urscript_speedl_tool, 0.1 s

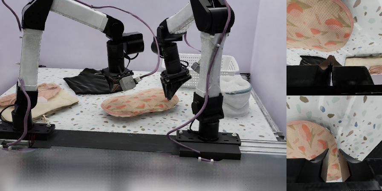R 105 472 1164, 23 97 5, 22 0 -98, 27. L -110 443 1158, 3 99 12, -80 9 -59, 0. Camera 547, 0 37 93, 100 -1 0

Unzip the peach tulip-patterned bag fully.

speedl(in_tool([0.000, 0.000, 0.000, 0.03, -0.01, 0.00]), a=5) # right
rq_move(174) # right
speedl(in_tool([0.000, 0.000, 0.000, 0.02, 0.00, -0.01]), a=5) # left
rq_move(255) # left
